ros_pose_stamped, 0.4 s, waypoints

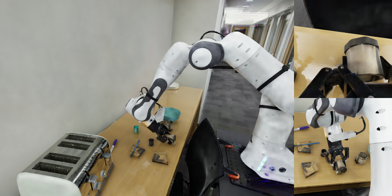R 433 -74 26, -73 -23 -65, -24 97 -7, 56. Camera 240 706 607, 39 -85 -37, -90 -43 2
pose: {position: {x: 0.4329, y: -0.0744, z: 0.0257}, orientation: {x: 0.095, y: -0.903, z: 0.082, w: 0.411}}
gripper: {position: 0.0559}

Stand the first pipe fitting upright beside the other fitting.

pose: {position: {x: 0.4340, y: -0.0761, z: 0.0326}, orientation: {x: 0.099, y: -0.902, z: 0.084, w: 0.411}}
gripper: {position: 0.0158}
